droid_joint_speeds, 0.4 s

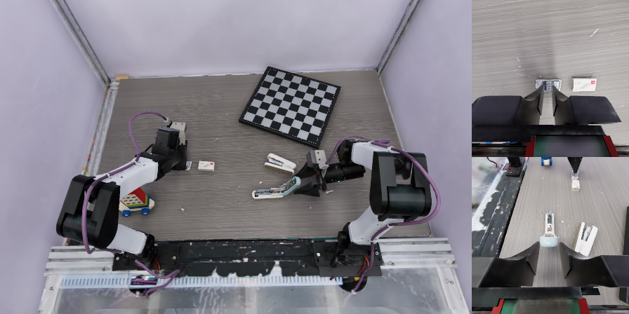R joints -4 92 41 -57 -71 -108, 203 -166 73, -3 95 -30, 100 3 -1, 44. L joints -18 83 39 -6 -7 -8, 320 217 37, 63 -8 -78, -13 -99 0, 16. Camera -176 -5 948, 48 3 -87, -1 -100 -4

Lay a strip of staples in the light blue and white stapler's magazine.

[0.00, 0.00, 0.00, 0.00, 0.00, 0.00, 0.50, -0.01, 0.05, -0.04, 0.09, 0.00, 0.00, 0.82]
